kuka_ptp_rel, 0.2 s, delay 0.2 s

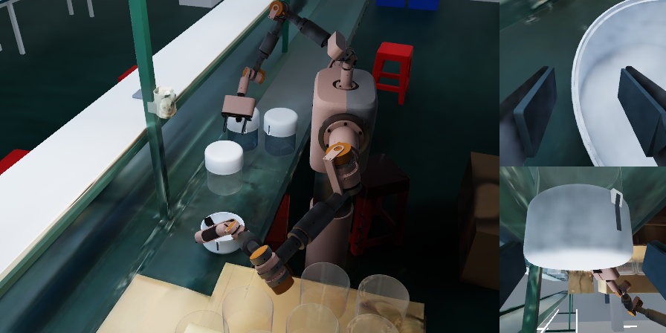R joints 24 62 -79 -93 -136 40 39, 457 -301 227, 10 75 -66, -99 13 0, 78. L joints 20 36 25 -112 -11 18 -62, 472 240 83, 46 -58 -67, -77 -64 2, 40. Camera 108 1615 1360, 12 -82 -56, -99 -14 0

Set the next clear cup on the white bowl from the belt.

L: PTP_REL {A1 -2.14, A2 -0.94, A3 1.14, A4 -1.82, A5 -1.43, A6 0.50, A7 0.60}
L: GRIP(39.6)
